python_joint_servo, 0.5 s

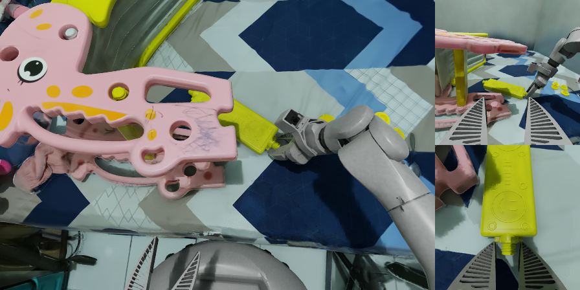R joints 5 -23 -64 -52 12 -45 49, 633 -122 18, 17 30 -94, 85 -53 -1, 44. L joints 122 5 9 -159 4 17 -6, 342 108 258, 90 -25 -35, -23 -97 10, 78. Camera 396 16 791, 29 5 -96, 7 -100 -3
right.servo_j([0.084, -0.393, -1.109, -0.902, 0.207, -0.780, 0.858])
right.gripper.move(0.044)
left.servo_j([2.137, 0.090, 0.165, -2.767, 0.062, 0.298, -0.097])
left.gripper.move(0.078)

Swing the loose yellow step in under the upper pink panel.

right.servo_j([0.086, -0.392, -1.110, -0.901, 0.206, -0.779, 0.858])
right.gripper.move(0.000)
left.gripper.move(0.080)
